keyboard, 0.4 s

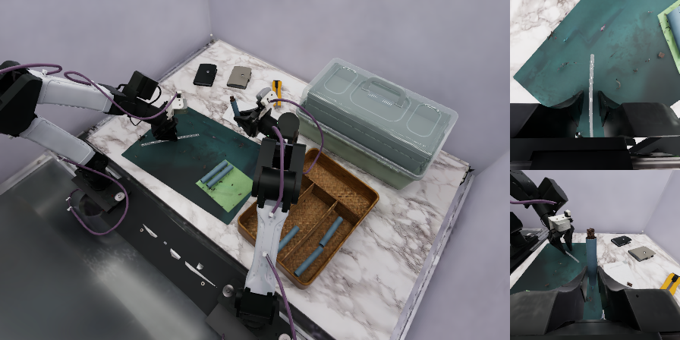R -49 691 619, -81 -12 58, 58 -2 81, 17. L -275 795 633, 64 75 17, 25 1 -97, 28. Camera 831, 0 85 52, 100 0 0

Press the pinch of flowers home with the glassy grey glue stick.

R> x7 L> x1
